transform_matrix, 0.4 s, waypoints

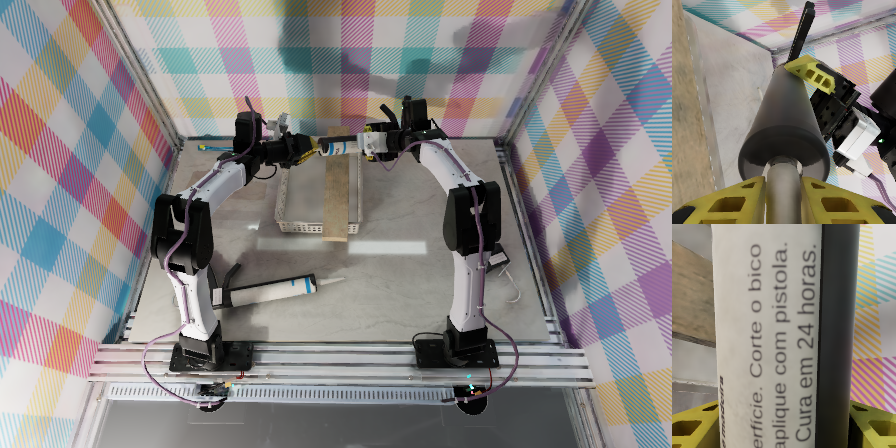R 548 -103 194, 49 67 -55, 70 7 71, 49. L 487 48 239, 35 -90 -27, -19 -35 91, 16. Camera -189 -9 980, 51 0 -86, -1 -100 -1
right matrix: -0.515 0.701 0.493 0.548 0.738 0.071 0.671 -0.103 0.436 0.709 -0.554 0.194; gripper: 0.049
left matrix: 0.918 -0.194 0.347 0.487 0.265 -0.354 -0.897 0.048 0.297 0.915 -0.274 0.239; gripper: 0.016

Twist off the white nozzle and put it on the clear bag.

right matrix: -0.525 0.698 0.487 0.547 0.729 0.073 0.681 -0.100 0.440 0.712 -0.547 0.195; gripper: 0.007
left matrix: 0.920 -0.184 0.345 0.474 0.266 -0.351 -0.898 0.074 0.287 0.918 -0.274 0.247; gripper: 0.000
